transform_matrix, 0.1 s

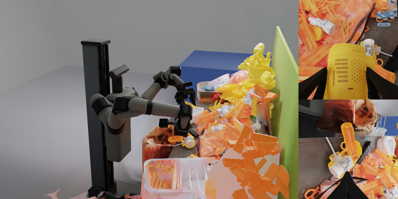R 436 -106 125, -29 68 -67, -13 67 73, 0. L 432 86 189, 58 -49 -65, -72 -68 -13, 54. Base. Camera 871 -1564 847, -36 87 -34, 92 38 0
right matrix: -0.946 -0.134 -0.294 0.436 -0.306 0.665 0.681 -0.106 0.104 0.735 -0.671 0.125; gripper: 0.000
left matrix: 0.380 -0.723 0.577 0.432 -0.548 -0.678 -0.489 0.086 0.745 -0.131 -0.654 0.189; gripper: 0.054
base: 0.000 0.000 0.000

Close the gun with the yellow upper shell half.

right matrix: -0.946 -0.130 -0.297 0.436 -0.305 0.666 0.680 -0.107 0.109 0.734 -0.670 0.127
left matrix: 0.386 -0.745 0.544 0.429 -0.554 -0.659 -0.509 0.069 0.738 -0.104 -0.667 0.178; gripper: 0.015
